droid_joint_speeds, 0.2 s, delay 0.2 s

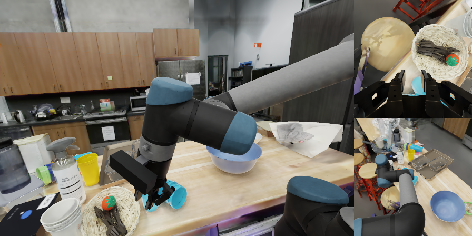R joints -172 -103 123 -131 -96 -71, 430 173 153, 36 -5 -93, 91 -20 36, 28. Camera 236 423 435, 32 -91 -25, -95 -32 -7

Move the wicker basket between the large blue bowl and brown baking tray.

[0.00, 0.00, -0.02, 0.03, -0.01, 0.01, 0.67]
